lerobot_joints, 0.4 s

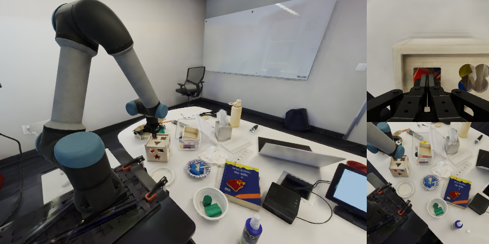R joints -164 -64 127 -154 -90 -24, 412 256 153, 1 0 -100, 64 -77 0, 1. Camera -24 -466 663, 63 63 -45, 70 -71 -2
{"j1.pos": -164.2, "j2.pos": -63.9, "j3.pos": 127.3, "j4.pos": -154.0, "j5.pos": -90.0, "j6.pos": -24.2, "grip.pos": 1}

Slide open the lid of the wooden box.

{"j1.pos": -165.1, "j2.pos": -64.1, "j3.pos": 130.1, "j4.pos": -156.2, "j5.pos": -90.0, "j6.pos": -25.0, "grip.pos": 0}
